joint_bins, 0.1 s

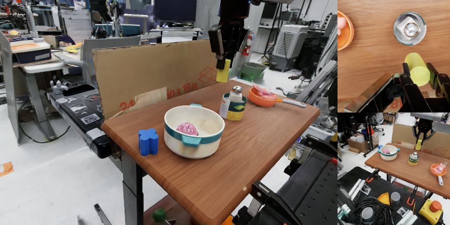R joints -5 20 3 -115 -2 133 0, 590 -18 135, -4 1 -100, 0 100 1, 30. Camera 268 428 264, 68 -55 -48, -60 -79 6

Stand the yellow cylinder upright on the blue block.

131 127 130 126 128 129 133 0
